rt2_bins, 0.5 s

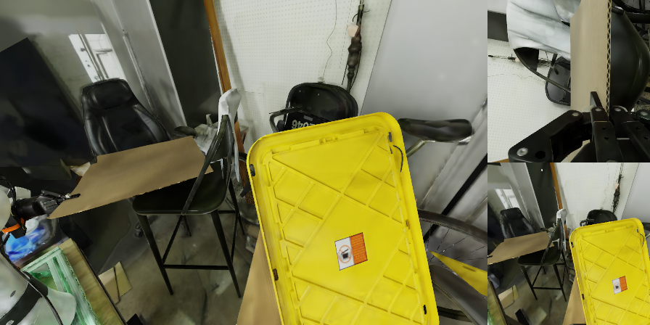R 197 385 49, 84 -54 -2, -11 -14 -98, 2. Camera 200 -497 544, 61 54 -58, 62 -78 -8

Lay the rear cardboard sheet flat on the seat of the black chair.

0 128 124 116 132 125 129 255
